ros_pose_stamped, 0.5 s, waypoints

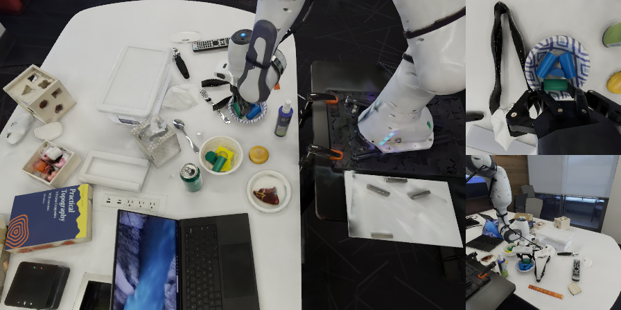R 450 -142 41, 1 -1 -100, -45 89 -1, 60. Camera 416 544 994, 4 -45 -89, -100 -8 0
pose: {position: {x: 0.4497, y: -0.1418, z: 0.0413}, orientation: {x: -0.229, y: 0.973, z: -0.004, w: 0.006}}
gripper: {position: 0.0596}

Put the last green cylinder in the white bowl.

pose: {position: {x: 0.4590, y: -0.0991, z: 0.1299}, orientation: {x: -0.227, y: 0.974, z: -0.002, w: 0.001}}
gripper: {position: 0.0191}
